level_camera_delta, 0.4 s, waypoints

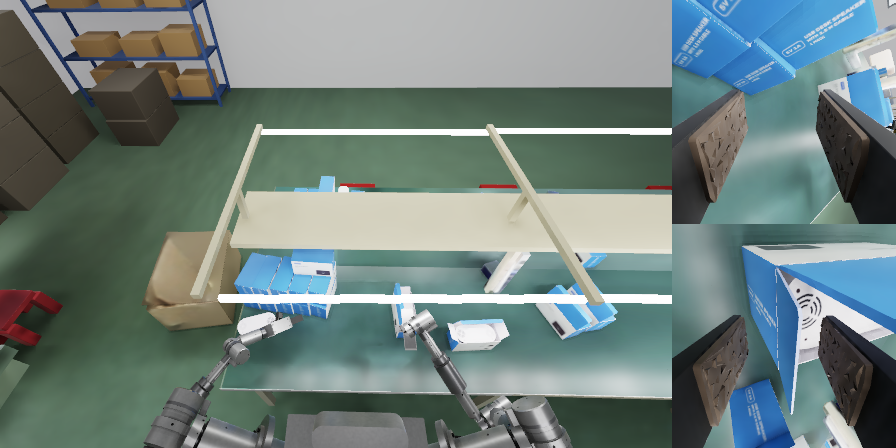R 297 1232 489, 22 90 38, -2 -39 92, 41. L -181 1193 512, 69 49 53, 63 -77 -10, 39. Camera 1364, -1 75 66, 100 1 0

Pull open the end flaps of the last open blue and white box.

R500501498500500500460 L503497499500501500501
